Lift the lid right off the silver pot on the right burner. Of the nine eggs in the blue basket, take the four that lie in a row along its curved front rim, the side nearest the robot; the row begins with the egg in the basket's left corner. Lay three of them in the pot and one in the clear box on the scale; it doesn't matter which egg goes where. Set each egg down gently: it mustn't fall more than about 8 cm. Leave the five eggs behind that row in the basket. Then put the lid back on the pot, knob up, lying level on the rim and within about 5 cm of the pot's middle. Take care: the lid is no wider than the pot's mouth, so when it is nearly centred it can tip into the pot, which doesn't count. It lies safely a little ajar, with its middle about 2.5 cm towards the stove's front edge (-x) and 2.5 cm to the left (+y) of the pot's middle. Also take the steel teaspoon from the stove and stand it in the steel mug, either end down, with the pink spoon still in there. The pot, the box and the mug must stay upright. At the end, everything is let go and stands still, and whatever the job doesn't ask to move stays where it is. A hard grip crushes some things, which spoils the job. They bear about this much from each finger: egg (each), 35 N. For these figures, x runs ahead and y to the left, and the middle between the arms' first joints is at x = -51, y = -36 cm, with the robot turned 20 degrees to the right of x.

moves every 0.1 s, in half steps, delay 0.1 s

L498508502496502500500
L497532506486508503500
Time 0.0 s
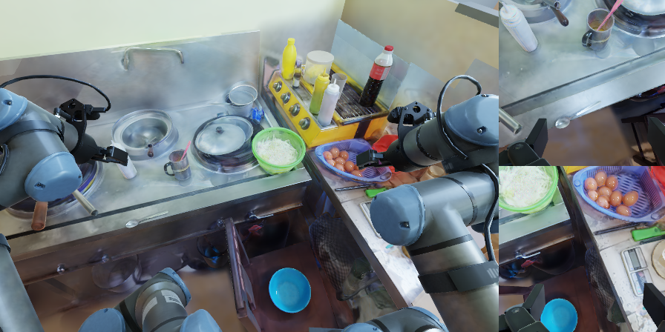C548 R583623363501587549600503494088 L403629373506589546600496494088

L495566512472516506500
L496600520459526511500
L498626526449536518500
L505646532440546525500
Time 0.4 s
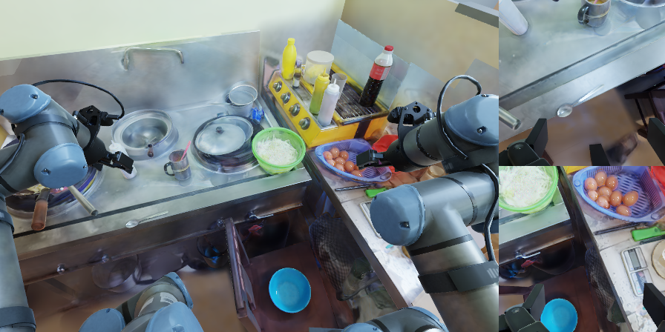C548 R583623363501587549600503494088 L403642375506596528599499483088

L515658533436554531500
L527664534435562538500
L537662533437568543500
L545654534440570547500
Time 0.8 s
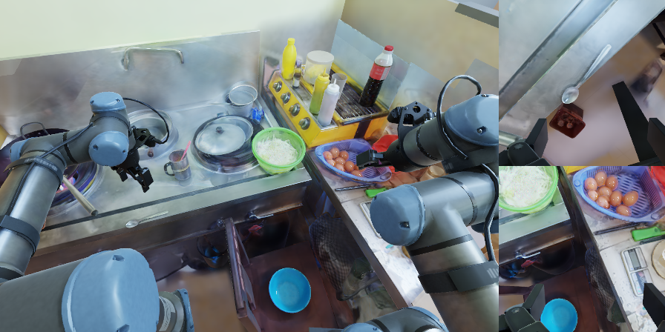C548 R583623363501587549600503494088 L406670381488599489586504449088

L551640534448568547500
L553622530455564544500
L550600524465556537500
L542576521472544530500
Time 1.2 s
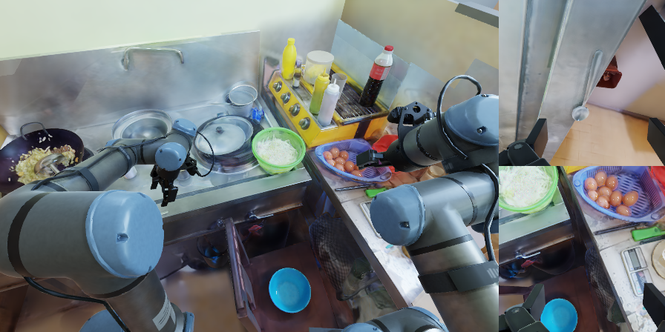C548 R583623363501587549600503494088 L415695386453583471556503417088

L529546514483528517500
L513520507493512509500
L502504502
hold
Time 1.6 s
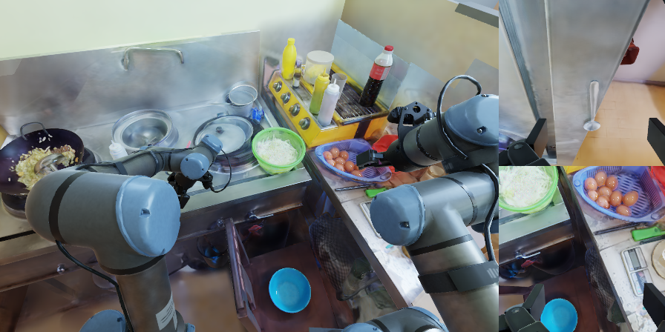C548 R583623363501587549600503494088 L420703388439574472542500409088

hold
hold
L485520493
L456552478
L443564469
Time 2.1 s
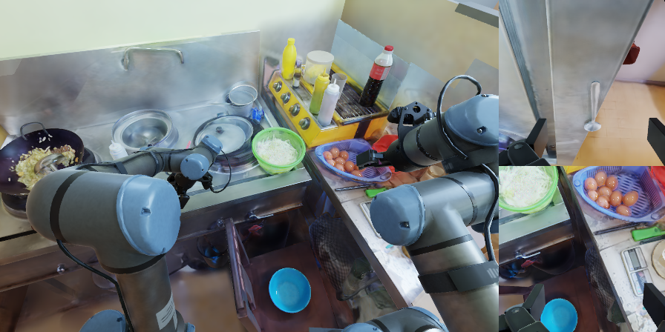C548 R583623363501587549600503494088 L418705388439574472542500409088

L462542477
L489514493
hold
hold
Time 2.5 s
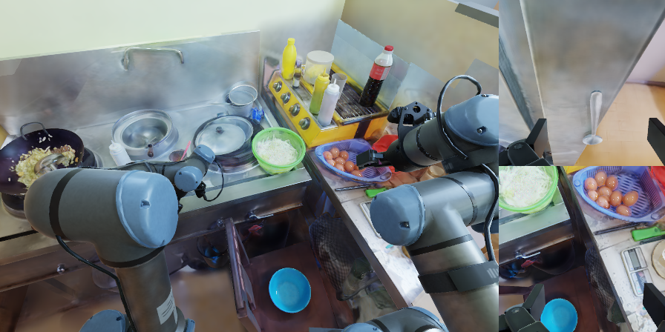C548 R583623363501587549600503494088 L412711384439574472542500409088

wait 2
L500502500500498500460
L498502498500498500460
L496504498500498500460
L496504498500500500462
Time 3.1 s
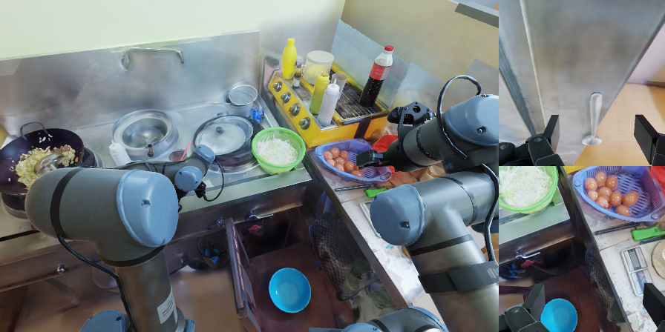C548 R583623363501587549600503494088 L412712384439574472542500409061

L496504498500500500478
L496506496500500500486
L496506496
L496506498
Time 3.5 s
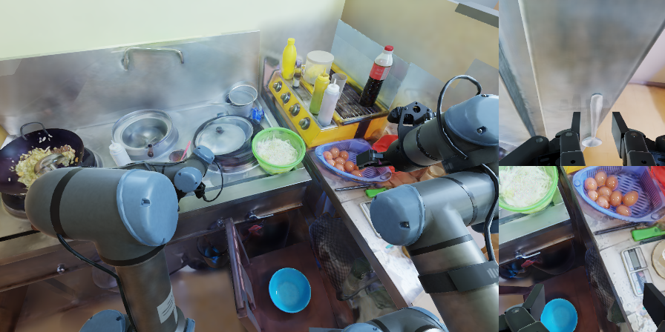C548 R583623363501587549600503494088 L412713384439574472543500410030

L496504498
L496504498
L496504496
L496504498
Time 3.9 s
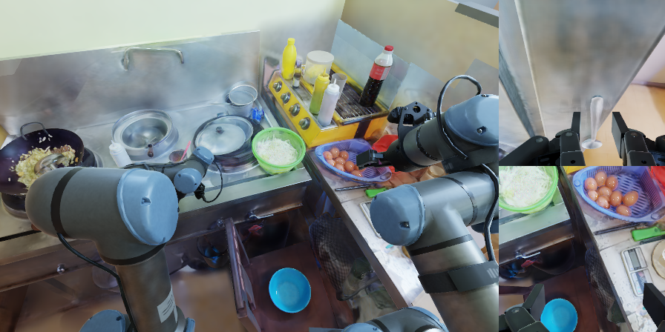C548 R583623363501587549600503494088 L411713384439574472543500410030

L498504498
hold
L498504498
L498504498
L500504498
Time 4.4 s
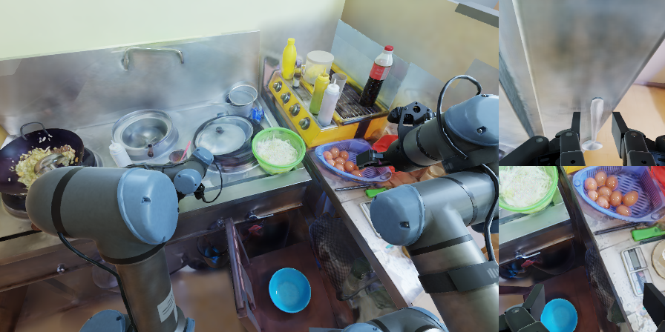C548 R583623363501587549600503494088 L411714384439574472543500410030

L500502500
L500504500
hold
hold
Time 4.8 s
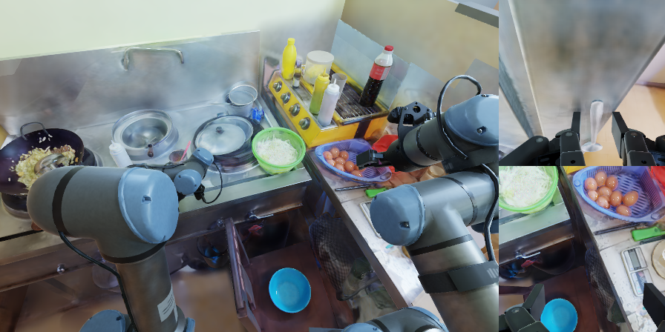C548 R583623363501587549600503494088 L411714384439574472543500410030

L500500500
hold
L500498500
hold
L500498500500500500470
L500498500500500500470
L500498500500500500472
L500500500500500500489
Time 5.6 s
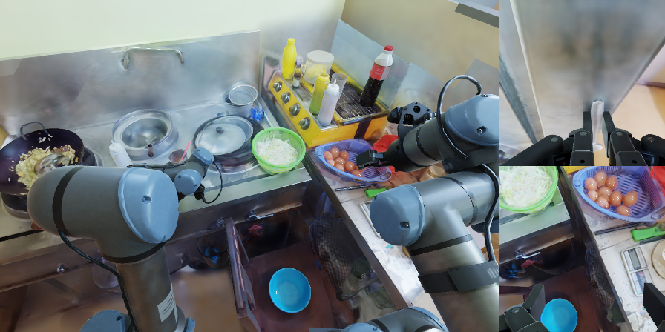C548 R583623363501587549600503494088 L411714384439574472543500409011

L500500500500500500491
L500500500500500500491
L500500500500500500491
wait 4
L504488506
L509476513
L518454527
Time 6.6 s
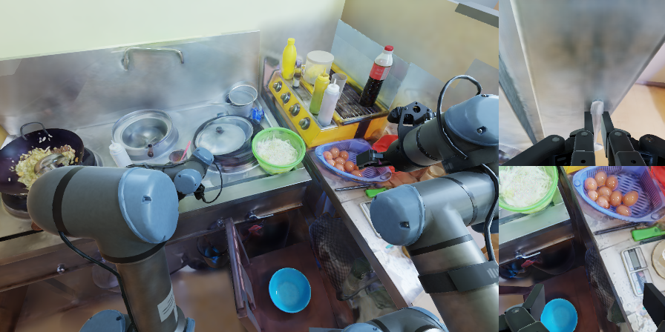C548 R583623363501587549600503494088 L411713384439574471543500410010

L523440532502498500491
L524416542514490495491
L522400546523482490491
L518388551531478485491
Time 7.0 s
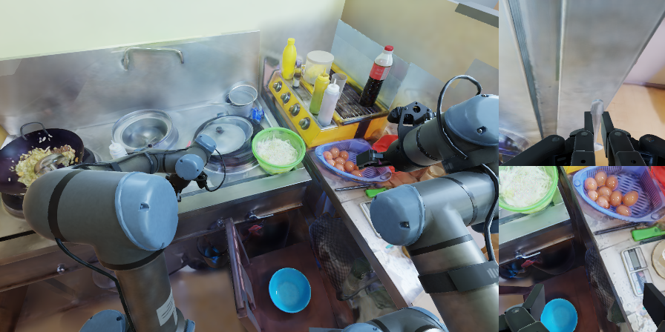C548 R583623363501587549600503494088 L415702390441576473546503411010

L516386549529478486491
L514386549529478488491
L514386549529478488491
L514386549529476488491
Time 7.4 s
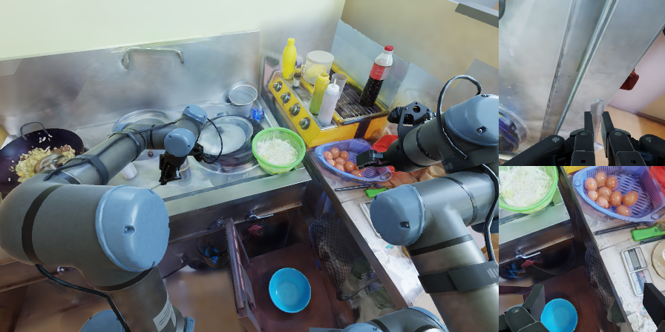C548 R583623363501587549600503494088 L418681400452585480558514420010

L514386547529476486491
L513402541525480488491
L511418535521484490491
L506454520512492495491
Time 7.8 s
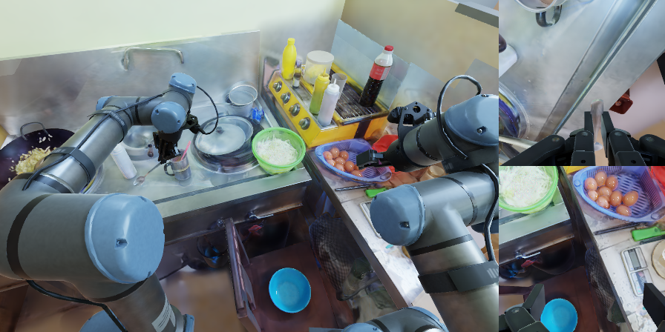C548 R583623363501587549600503494088 L421662408461591490570522432010

L501480508506496500491
hold
hold
hold
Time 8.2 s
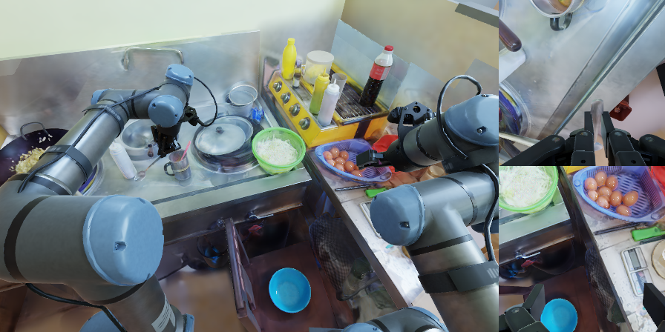C548 R583623363501587549600503494088 L421658410462592492572524435010

hold
L500500502502498500491
L501506514508494497491
L502512528518486497491
L504520544528478494491
L502524554537470491491
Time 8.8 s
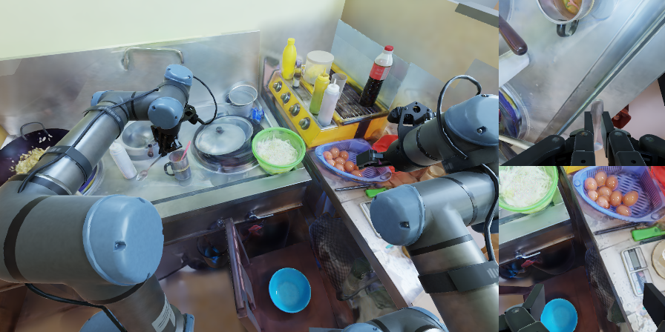C548 R583623363501587549600503494088 L422659413464593497576527441010

L503524564543466488491
L504520570549462486491
L504514574551460482491
L502510572554460479491
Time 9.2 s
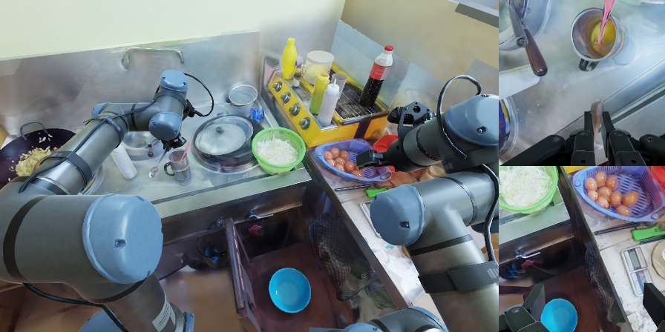C548 R583623363501587549600503494088 L423663425469594516588534467010

L502502570554460477491
L501494564554462475491
L501488558552464474491
L500486548548468474491
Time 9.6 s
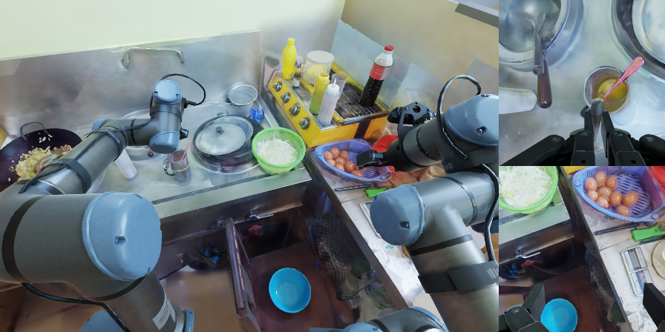C548 R583623363501587549600503494088 L423663437476588541597526501010

L499480540544472474491
L499478532538476477491
L500480524532482479491
L501484516523486486491
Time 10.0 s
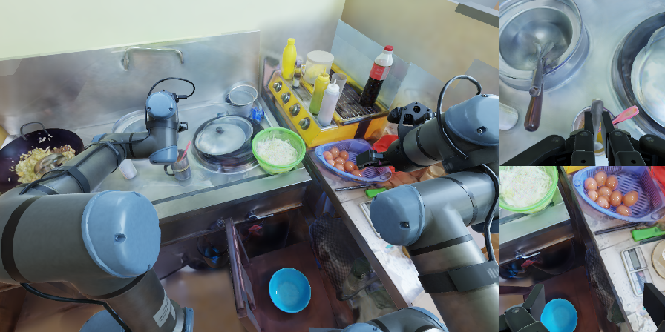C548 R583623363501587549600503494088 L423659444480578560597508523010

L499490510515492491491
L498494504506496496491
hold
hold
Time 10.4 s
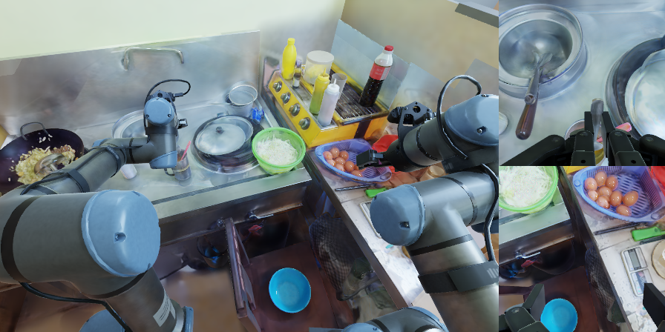C548 R583623363501587549600503494088 L423658446481573565596500528010

hold
hold
L500522504
L499576510
L499644512
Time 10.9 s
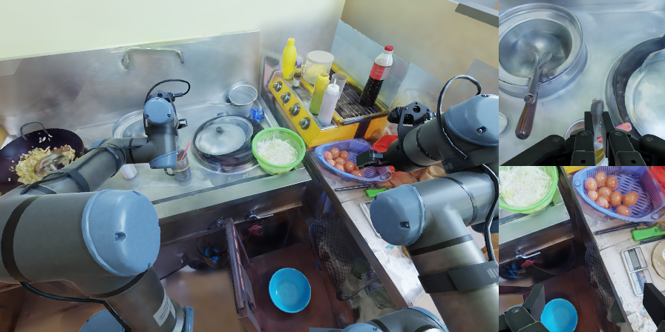C548 R583623363501587549600503494088 L423659446481573566596500528010

L500686504
L501678492
L501628486
L501562490
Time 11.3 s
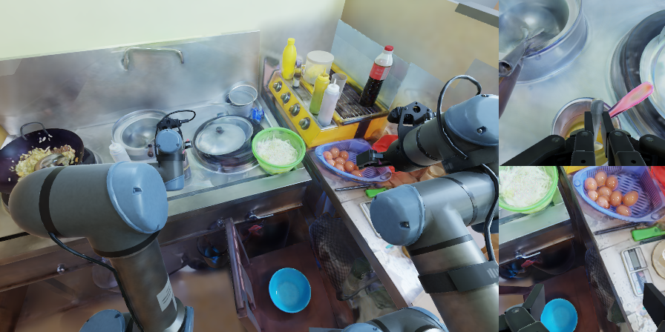C548 R583623363501587549600503494088 L423688447481573566596500528010

L502520496
L500506500
L500506500
L500504500
L500504500
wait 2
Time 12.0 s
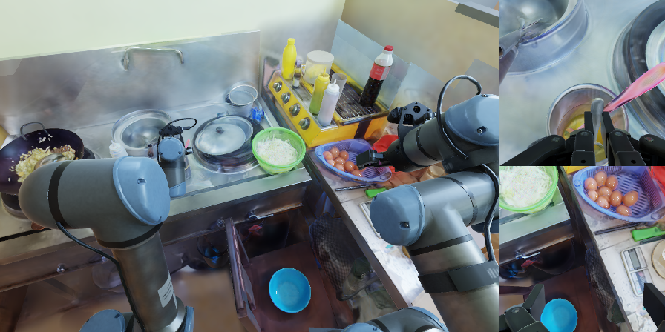C548 R583623363501587549600503494088 L423693446481573565596500528010

hold
hold
L500500500500500500540
L502500498500500500540
L502496496500500500540
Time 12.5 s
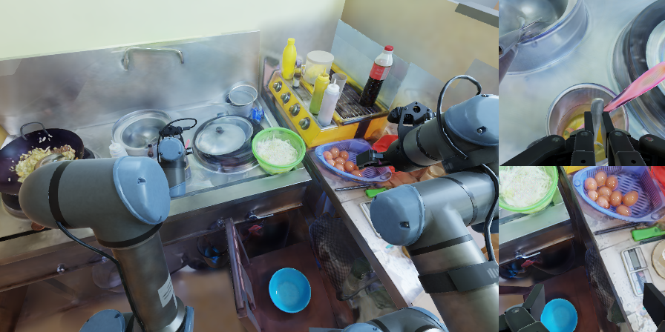C548 R583623363501587549600503494088 L423693446481573565596500528016

L501492494500500500528
L505478484500500500515
L508468477
L516448471498504500500
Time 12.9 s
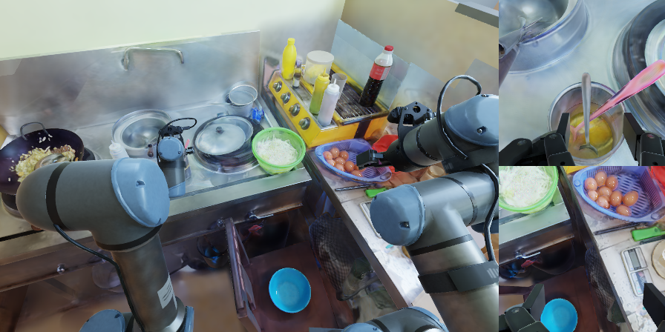C548 R583623363501587549600503494088 L423691444481574565596500528050

L520436472496506500500
L535418487486514499500
L545410506480520500500
L554406526474526500500
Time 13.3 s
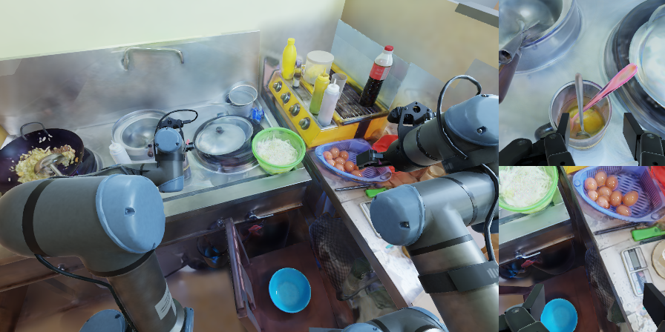C548 R583623363501587549600503494088 L428680441485577562597501523050

L555410532474528500500
L549422530478524500500
L542434525482520500500
L523468512490510499500
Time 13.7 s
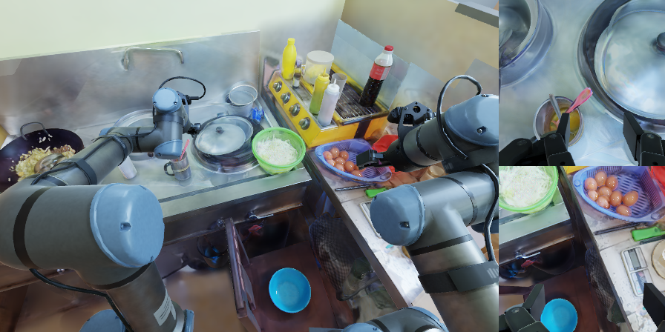C548 R583623363501587549600503494088 L437665446494586551600503506050

L511486507496504500500
hold
hold
hold
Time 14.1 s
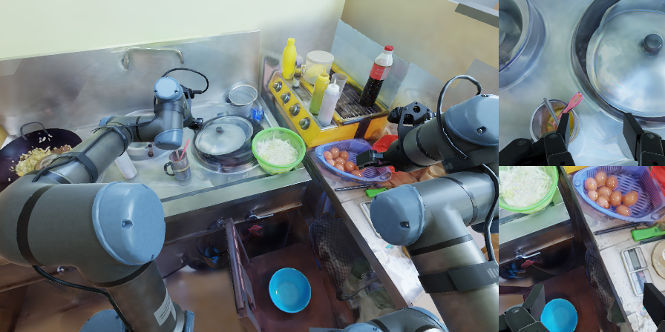C548 R583623363501587549600503494088 L439662447495588548600504503050

hold
L504500506498502500500
L514506527496504500500
L529512556490510499500
L543524583486514499500
L554532598482518500500
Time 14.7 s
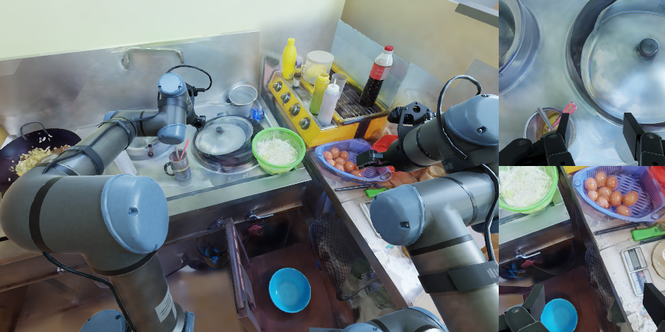C548 R583623363501587549600503494088 L442663454497589545600503500050

L565546605482518500500
L571554602480518500500
L574562594480518500500
L569564581482518500500
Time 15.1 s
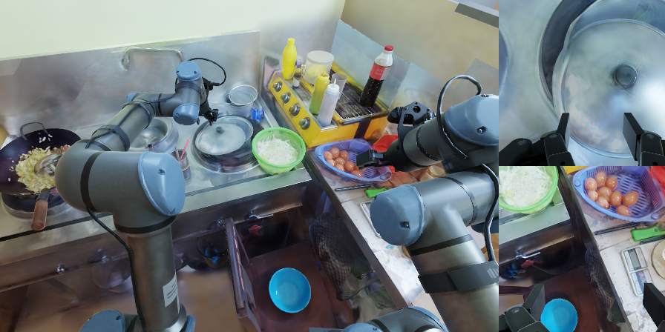C548 R583623363501587549600503494088 L453671472502594534599503488050

L563562563484516497500
L550550544488514499500
L532532525492508499500
L515516511
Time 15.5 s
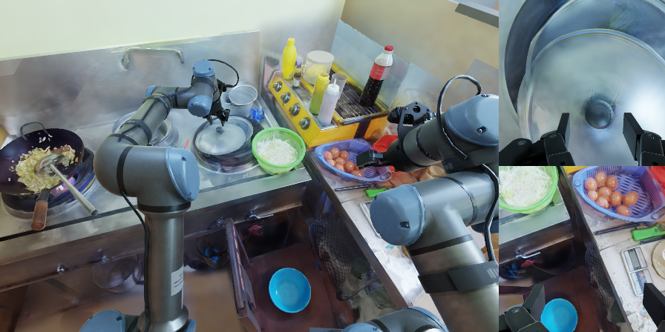C548 R583623363501587549600503494088 L464682483505597525598500479051

L504504504
hold
hold
hold
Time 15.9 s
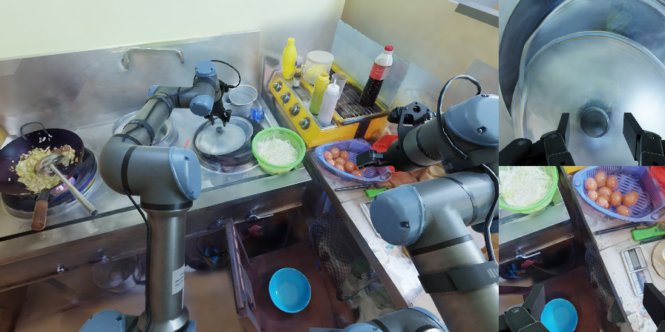C548 R583623363501587549600503494088 L465683484506597524598500478051

hold
L500518498
L500550498
L500564496
L500544498
L500514498
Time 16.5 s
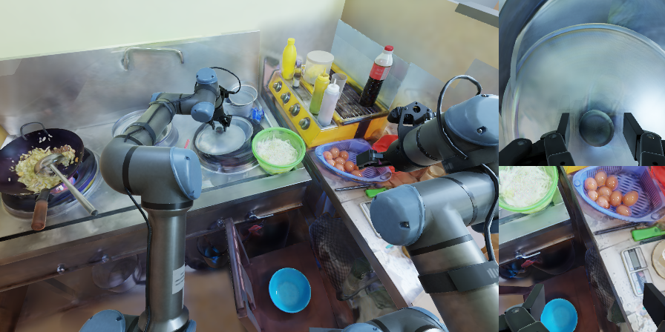C548 R583623363501587549600503494088 L465690484506597524598500478051

hold
hold
hold
L500500500500500500460
L500500500500500500460
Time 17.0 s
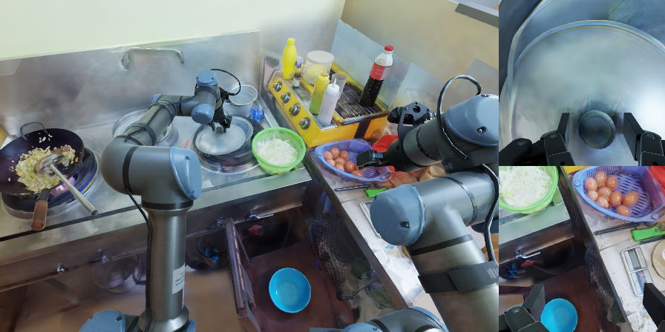C548 R583623363501587549600503494088 L465691483506597524598500478050

L500500500500500500460
L500500500500500500469
L500500500500500500471
L500500500500500500471
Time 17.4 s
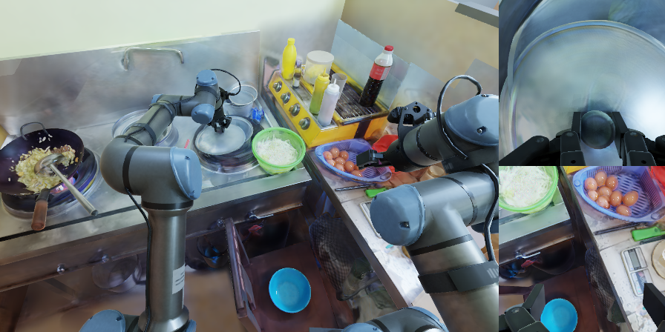C548 R583623363501587549600503494088 L465691483506597524598500478030

L500500500500500500471
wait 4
L500486500
L502474498
L513448493
L525430488
L527400488
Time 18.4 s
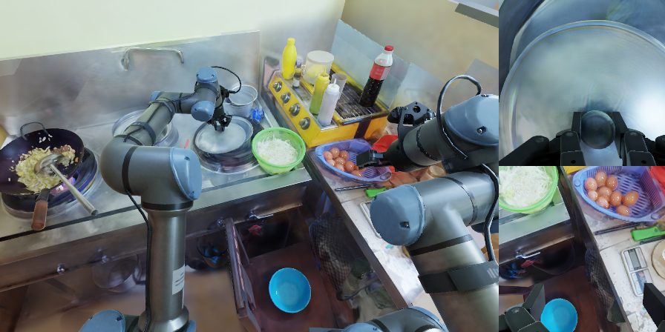C548 R583623363501587549600503494088 L466687482506597523598500478030

L519386490
L498372494
L481376494
L445392491
